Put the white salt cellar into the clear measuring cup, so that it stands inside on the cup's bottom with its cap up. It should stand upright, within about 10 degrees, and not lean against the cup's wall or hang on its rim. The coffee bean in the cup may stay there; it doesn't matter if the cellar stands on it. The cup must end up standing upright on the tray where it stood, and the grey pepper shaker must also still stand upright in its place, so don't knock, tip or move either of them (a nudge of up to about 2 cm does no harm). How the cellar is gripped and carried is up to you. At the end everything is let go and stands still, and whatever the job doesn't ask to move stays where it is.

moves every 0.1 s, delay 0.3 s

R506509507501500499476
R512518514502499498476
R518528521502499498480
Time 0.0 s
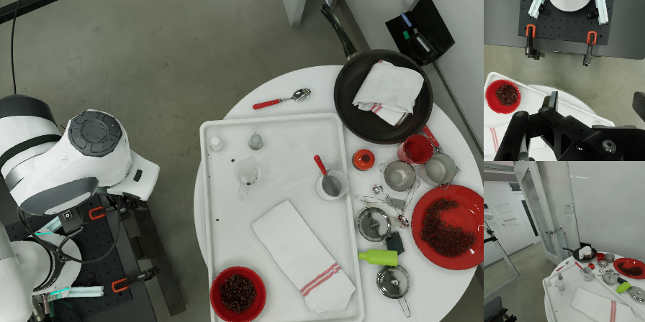C580 R436742280482597485456505589082e347654229

R520534526502499498489
R521537529
R522538530501500499500
R522538530502500499500
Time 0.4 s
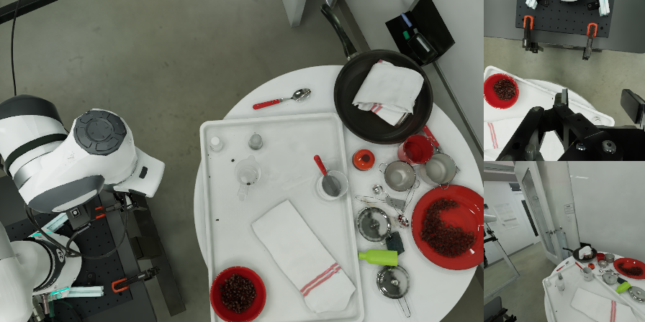C580 R441749284486598487454505589059e352651231

R522537530
R522537531502500499500
R523536531
R523535532502501499500
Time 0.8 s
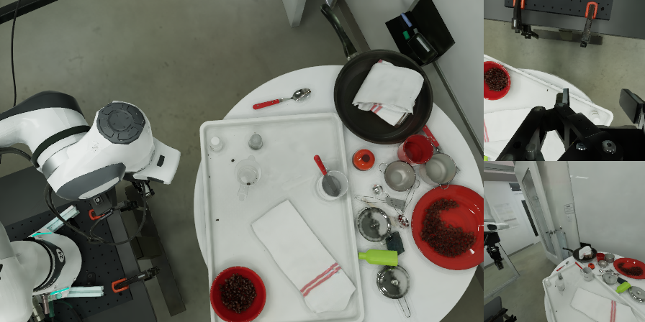C580 R447759291487598488453505588059e362648237

R524536532
R525537531502500499500
R525537530
R525538529501500498500
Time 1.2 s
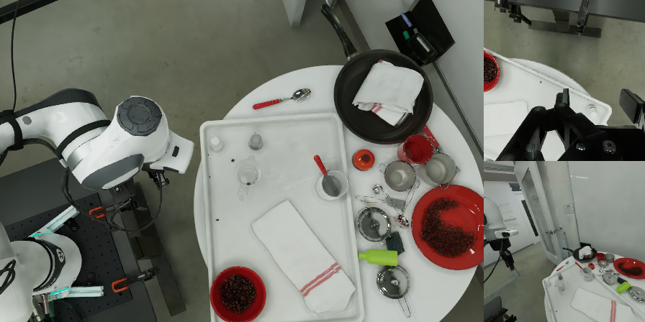C580 R452770298489599490453504588059e374646243

R526539528
R526539526500500497500
R527540526
R526541526501499498500
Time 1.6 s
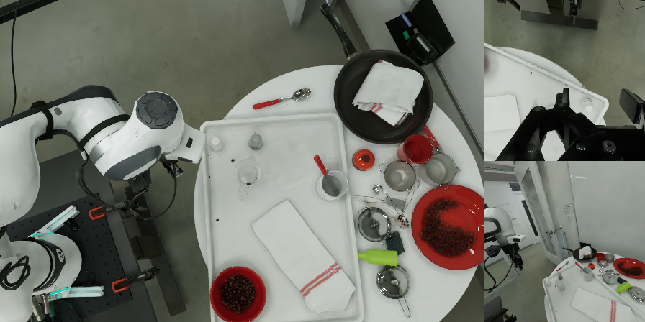C580 R459782307490599493452502588059e390647251

R526541526501499498500
R526542526501500498500
R525543525501500497500
R525543525501500497500
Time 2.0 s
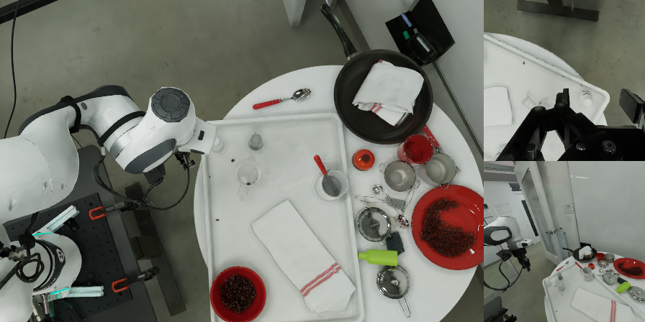C580 R464792312492599494451502587059e402650257

R524544524
R524544524501500497500
R525544523501499497500
R524544521501499497500
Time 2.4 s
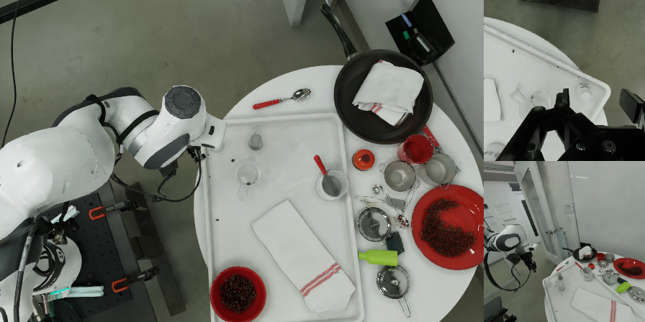C580 R469804318494600495451501587059e414656264

R522541518501500497500
R520536516501500497500
R518530513
R515523511
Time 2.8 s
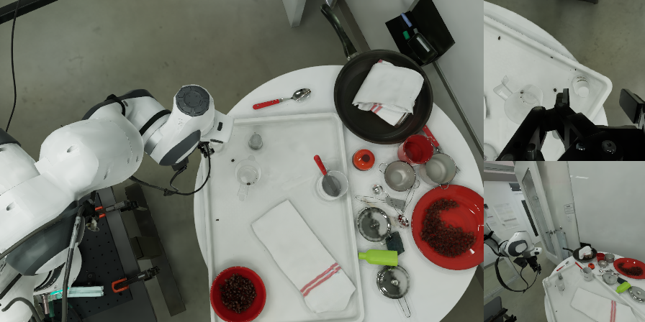C580 R474817324495600497450500586059e424664270

R514518509500500497500
R513514508500500497500
R511512506500500497500
R510510505500500497500
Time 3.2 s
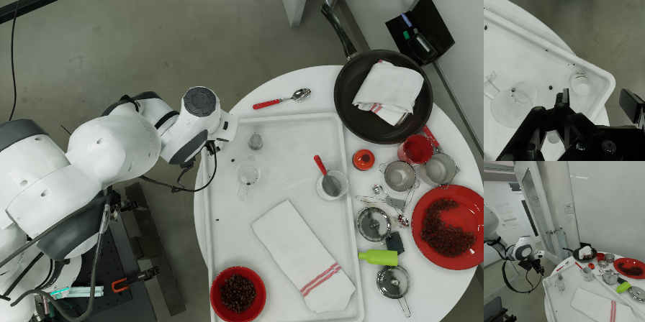C580 R477825327496600498449499586059e430670274

R510510504500500497500
R510510504500500497500
R510510504500500497500
R509507503500500497500
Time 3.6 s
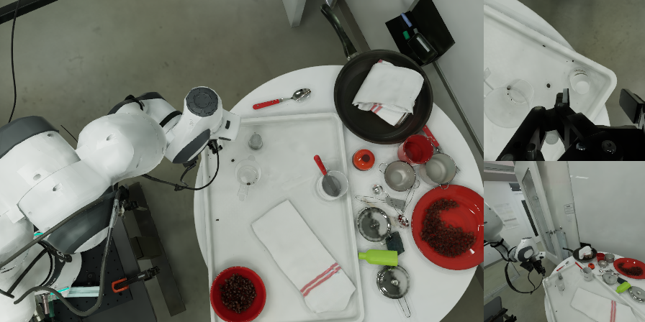C580 R478828328496600499449499586059e432673276

R508505502
R507502502
R506500501
R506500501
